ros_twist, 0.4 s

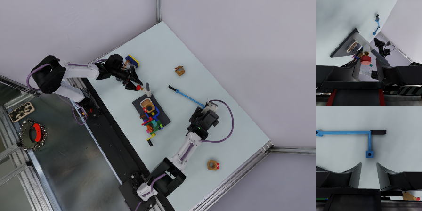R 500 -181 62, 55 27 -79, 41 -91 -3, 50. L 322 180 114, 56 -67 -49, 67 0 75, 48. Camera 217 -169 955, 15 21 -97, 81 -59 0

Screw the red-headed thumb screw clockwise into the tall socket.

right_twist: {linear: {x: 0.000, y: 0.000, z: 0.000}, angular: {x: 0.00, y: 0.00, z: 0.00}}
right_gripper: {position: 0.051}
left_twist: {linear: {x: 0.000, y: 0.000, z: -0.001}, angular: {x: 0.00, y: 0.00, z: 0.00}}
left_gripper: {position: 0.048}
